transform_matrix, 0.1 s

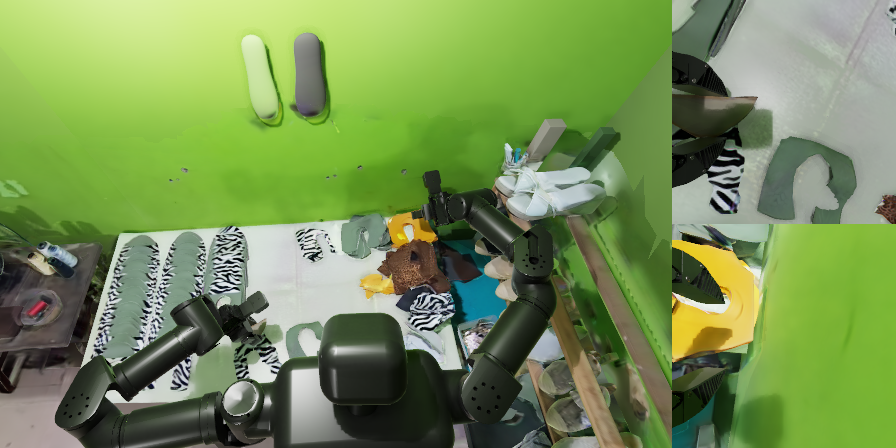R 634 -312 131, 50 -1 -86, 13 -99 8, 68. L 265 293 58, 13 -25 -96, -89 -46 1, 45. Camera -90 49 1233, 54 -3 -84, -6 -100 -1
right matrix: 0.855 0.127 0.503 0.634 0.152 -0.988 -0.010 -0.312 0.496 0.085 -0.864 0.131; gripper: 0.068
left matrix: 0.447 -0.885 0.127 0.265 -0.848 -0.465 -0.255 0.293 0.284 0.007 -0.959 0.058; gripper: 0.045

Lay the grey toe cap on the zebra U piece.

right matrix: 0.855 0.126 0.504 0.635 0.151 -0.988 -0.010 -0.312 0.496 0.085 -0.864 0.131; gripper: 0.069
left matrix: 0.449 -0.885 0.120 0.246 -0.854 -0.465 -0.235 0.305 0.264 0.003 -0.965 0.062; gripper: 0.031
